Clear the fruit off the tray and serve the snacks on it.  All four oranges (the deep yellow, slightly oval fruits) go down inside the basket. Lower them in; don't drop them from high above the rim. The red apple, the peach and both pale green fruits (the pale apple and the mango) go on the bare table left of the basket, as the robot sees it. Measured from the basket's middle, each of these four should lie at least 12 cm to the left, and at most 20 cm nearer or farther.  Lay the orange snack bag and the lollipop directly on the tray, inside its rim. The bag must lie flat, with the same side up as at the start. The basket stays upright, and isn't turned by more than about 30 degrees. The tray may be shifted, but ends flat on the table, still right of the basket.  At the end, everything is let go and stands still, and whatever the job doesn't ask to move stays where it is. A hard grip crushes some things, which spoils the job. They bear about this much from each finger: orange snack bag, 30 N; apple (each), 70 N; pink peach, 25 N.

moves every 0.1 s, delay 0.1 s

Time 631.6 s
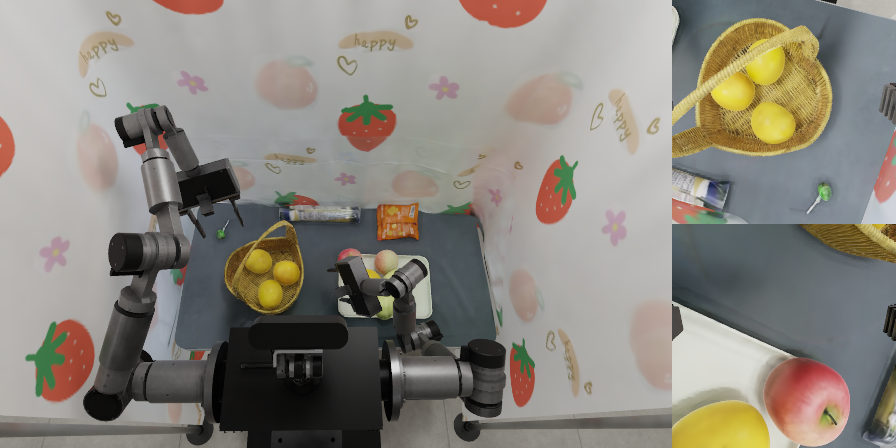C563 R504793345458585533467452581091e555791302 L430730359519593468405510471093e425664316

R544503501493532507500e511508487
R544503501494533508500e511507488
R539502501495529507500
R534502500495524506500
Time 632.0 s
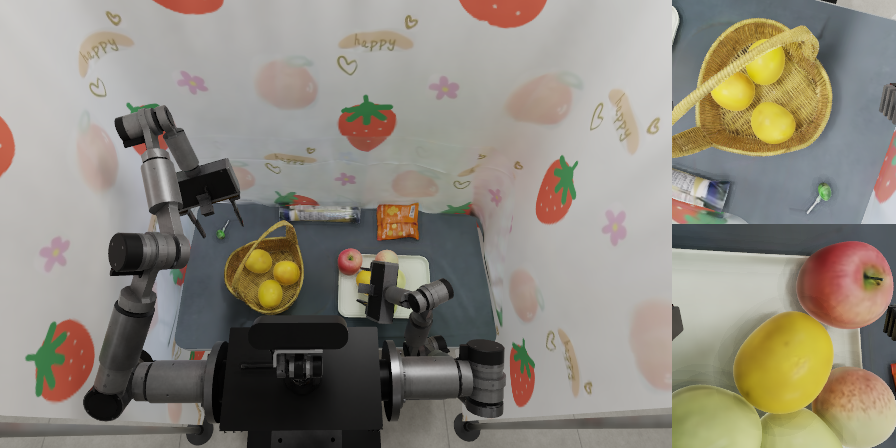C563 R523794346468584543516460590091e559794295 L430730359519593468405510471093e425664316

R523502500496516504500
R513501500498510502500
R506500500499505501500
hold
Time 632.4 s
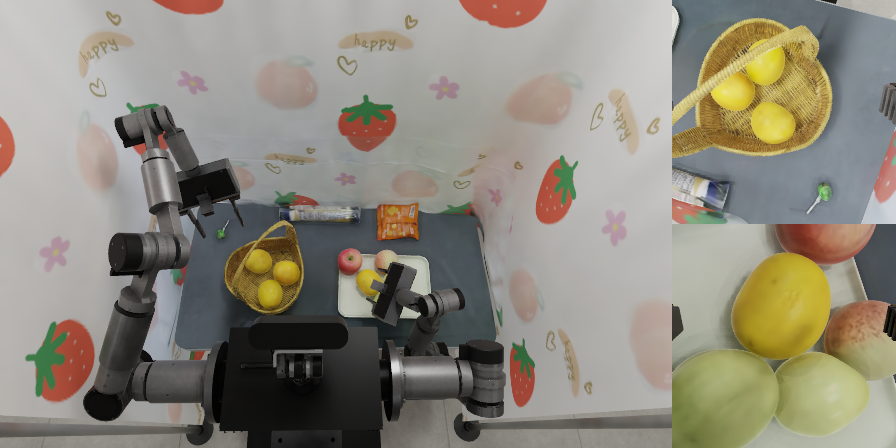C563 R532795346473585546538466586091e559795293 L430730359519593468405510471093e425664316

hold
hold
R500510504
R501520508
R501527509
